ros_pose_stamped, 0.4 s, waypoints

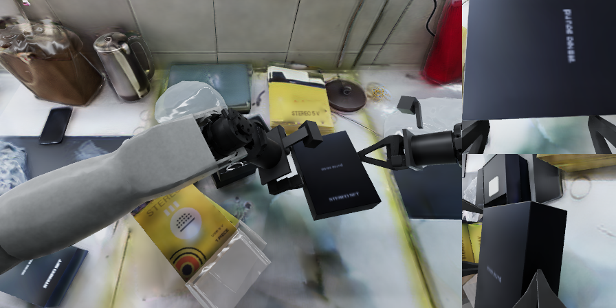R 501 -378 195, 26 69 -68, 23 -73 -65, 0. L 489 -233 164, 7 -68 -73, -99 -14 3, 89. Camera 254 -105 639, 49 2 -87, 1 -100 -1
right_pose: {position: {x: 0.5010, y: -0.3782, z: 0.1947}, orientation: {x: -0.915, y: -0.060, z: -0.165, w: 0.364}}
right_gripper: {position: 0.0000}
left_pose: {position: {x: 0.4888, y: -0.2334, z: 0.1644}, orientation: {x: 0.706, y: -0.607, z: 0.266, w: 0.250}}
left_gripper: {position: 0.0894}

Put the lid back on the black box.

right_pose: {position: {x: 0.5192, y: -0.3189, z: 0.1934}, orientation: {x: -0.913, y: -0.083, z: -0.137, w: 0.376}}
left_pose: {position: {x: 0.5012, y: -0.1971, z: 0.1728}, orientation: {x: 0.713, y: -0.594, z: 0.270, w: 0.257}}
left_gripper: {position: 0.0900}
